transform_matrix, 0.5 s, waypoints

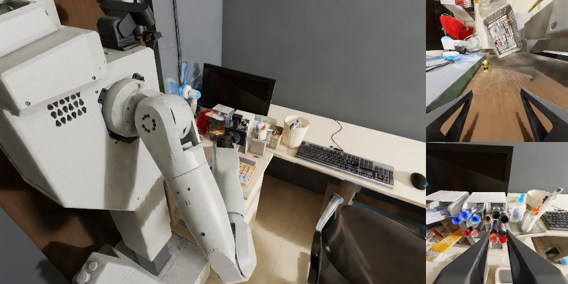R 494 -233 172, 97 5 -25, 5 -100 1, 30. L 393 213 489, -1 -3 -100, -100 1 1, 89. Camera -375 -568 832, 68 38 -62, 49 -87 0
right matrix: 0.254 0.050 0.966 0.494 0.020 -0.999 0.046 -0.233 0.967 0.008 -0.255 0.172; gripper: 0.030
left matrix: -0.005 -1.000 -0.010 0.393 -1.000 0.005 -0.026 0.213 0.026 0.010 -1.000 0.489; gripper: 0.089

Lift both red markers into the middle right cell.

right matrix: 0.246 0.049 0.968 0.511 0.016 -0.999 0.047 -0.233 0.969 0.003 -0.247 0.164; gripper: 0.000
